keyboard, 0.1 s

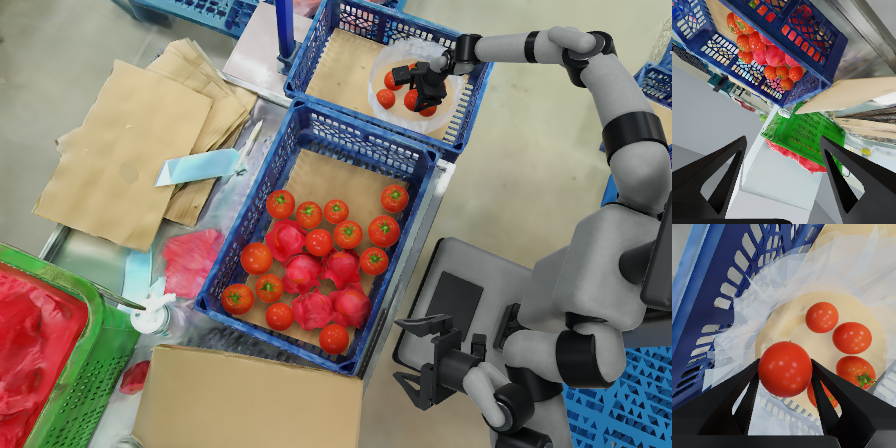R 211 1314 683, -33 93 -17, -17 12 98, 59. L 104 897 21, -72 63 30, -1 43 -90, 89. Camera 1448, 0 97 25, 100 0 0

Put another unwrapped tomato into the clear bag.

R> a2 f6 x3
